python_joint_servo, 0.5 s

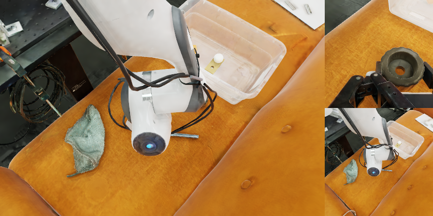R joints -2 83 6 -93 45 131 10, 357 158 57, -46 61 -64, 81 59 -3, 60. Camera 626 -137 729, -29 33 -90, 75 66 0
arm.servo_j([-0.038, 1.444, 0.104, -1.621, 0.790, 2.291, 0.173])
arm.gripper.move(0.060)

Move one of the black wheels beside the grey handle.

arm.servo_j([-0.090, 1.530, 0.122, -1.509, 0.857, 2.275, 0.264])
arm.gripper.move(0.042)
